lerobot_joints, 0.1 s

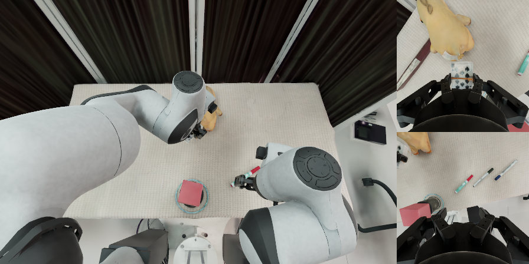R joints 17 -43 0 -169 0 127 -18, 279 -163 218, 0 -1 -100, -16 -99 0, 85. L joints 3 14 -24 -132 11 146 -35, 494 51 118, 3 0 -100, -64 -77 -2, 53. Camera 207 16 848, 36 1 -93, 6 -100 2
{"right_j1.pos": 17.4, "right_j2.pos": -42.7, "right_j3.pos": -0.1, "right_j4.pos": -169.3, "right_j5.pos": -0.5, "right_j6.pos": 126.7, "right_j7.pos": -18.4, "right_grip.pos": 100, "left_j1.pos": 2.6, "left_j2.pos": 14.0, "left_j3.pos": -24.1, "left_j4.pos": -131.9, "left_j5.pos": 11.2, "left_j6.pos": 145.6, "left_j7.pos": -35.1, "left_grip.pos": 62}

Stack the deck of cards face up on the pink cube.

{"right_j1.pos": 17.4, "right_j2.pos": -42.7, "right_j3.pos": -0.1, "right_j4.pos": -169.4, "right_j5.pos": -0.5, "right_j6.pos": 126.7, "right_j7.pos": -18.4, "right_grip.pos": 100, "left_j1.pos": 3.7, "left_j2.pos": 10.9, "left_j3.pos": -25.3, "left_j4.pos": -133.7, "left_j5.pos": 7.9, "left_j6.pos": 143.3, "left_j7.pos": -32.0, "left_grip.pos": 45}
